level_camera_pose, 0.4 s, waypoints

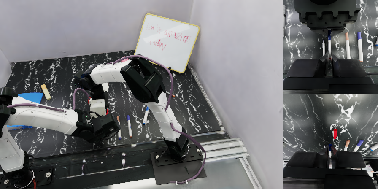R -187 728 519, 2 99 11, 100 -2 8, 10. L -180 726 440, -7 66 75, 100 1 8, 8. Camera 765, 0 75 67, 100 0 0
R453682380502599511600498508010 L455682360493566575600501508008

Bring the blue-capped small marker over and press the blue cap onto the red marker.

R453682379501600509599498510000 L455680360492566575600502510000
